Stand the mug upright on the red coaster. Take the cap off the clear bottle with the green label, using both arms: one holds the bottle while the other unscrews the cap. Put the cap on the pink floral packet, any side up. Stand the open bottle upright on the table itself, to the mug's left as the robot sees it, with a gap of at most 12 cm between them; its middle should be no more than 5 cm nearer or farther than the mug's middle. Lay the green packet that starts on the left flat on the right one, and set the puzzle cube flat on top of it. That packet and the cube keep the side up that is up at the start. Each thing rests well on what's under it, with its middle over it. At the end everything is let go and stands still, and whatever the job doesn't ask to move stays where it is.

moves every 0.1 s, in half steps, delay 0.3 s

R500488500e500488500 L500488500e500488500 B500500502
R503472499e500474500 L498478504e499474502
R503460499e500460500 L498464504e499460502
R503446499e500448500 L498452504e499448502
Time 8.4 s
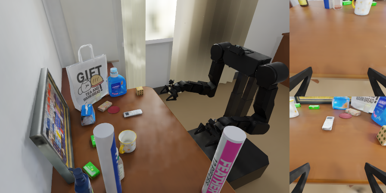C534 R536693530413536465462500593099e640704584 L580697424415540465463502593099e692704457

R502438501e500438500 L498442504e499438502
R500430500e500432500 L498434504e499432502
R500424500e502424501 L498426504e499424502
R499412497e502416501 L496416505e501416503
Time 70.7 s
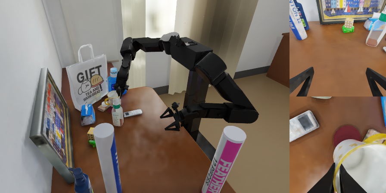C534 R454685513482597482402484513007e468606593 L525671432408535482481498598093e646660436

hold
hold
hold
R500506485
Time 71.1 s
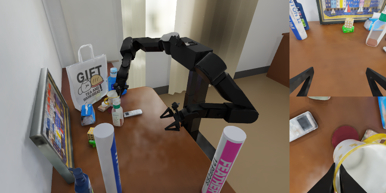C534 R454684513481596482402483514007e468606593 L525671432408535482481498598093e646660436

R498514469
R498522458
R499530454502498501494
R497536471
R503542482
R504540495
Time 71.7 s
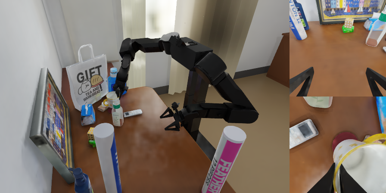C534 R453685508479596481403482513007e466607589 L525671432408535483481498598093e646660436

R506536500
R506528500
R506524500
R507520499
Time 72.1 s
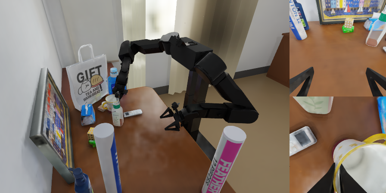C534 R452689504479596481403481513007e465610585 L525671432408535483481498598093e646660436

R508520501
R509518499
R507518499
R507518499
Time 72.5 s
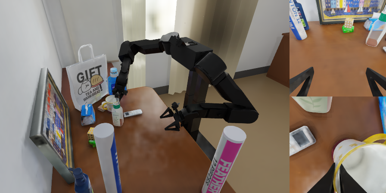C534 R452690504479596481403481514007e465611584 L525671432408535483481498598093e646660436

R507518499
R506512500
R504506502
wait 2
R500500500500500500539
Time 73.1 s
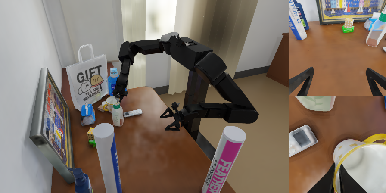C534 R453692504480596482402482513007e464612583 L525671432408535483481498598093e646660436

R500500500500500500539
R502500501500500500529
R502498501500500500509
R508470507
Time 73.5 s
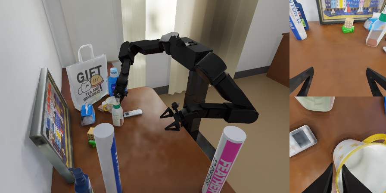C534 R453692504480596482403482513025e464612583 L525671432408535483481498598093e646660436

R514440512
R518388514490506504500
R515354515481514510500
R521356511471522514500
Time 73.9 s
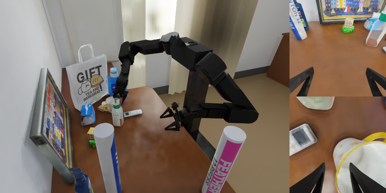C534 R454691505480597483403482513044e465611585 L525671432408535483481498598093e646660436

R524368504462526519500e538488565
R533412505462526519500e535516551
R534452507462528519500
R539490511472522510500
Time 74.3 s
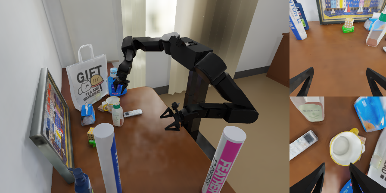C534 R454666507468591474408477532044e469604595 L525671432408535483481498598093e646660436

R533498509478516506500
R520500508490506503500
R517502507
R507496505
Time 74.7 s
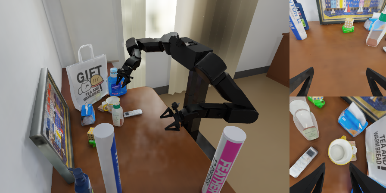C534 R457656508449577462421476556044e473609600 L525671432408535483481498598093e646660436

R504496506
R506496507
R504496506
R503498503
hold
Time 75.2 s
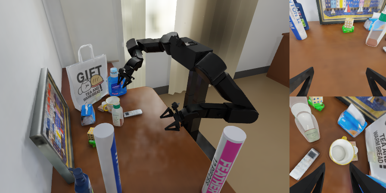C534 R458657508448576460422477558044e474611600 L525671432408535483481498598093e646660436

hold
hold
hold
hold
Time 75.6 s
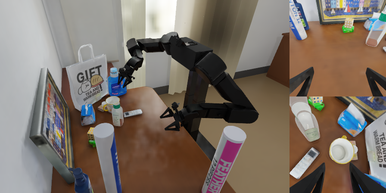C534 R459656509449576460422477558044e474610601 L525671432408535483481498598093e646660436

hold
hold
hold
hold
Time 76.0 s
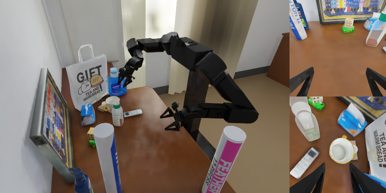C534 R459656509449576460422477558044e474610601 L525671432408535483481498598093e646660436

hold
hold
hold
hold
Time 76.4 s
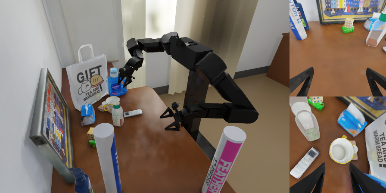C534 R459656509449576460422477558044e474610601 L525671432408535483481498598093e646660436

done
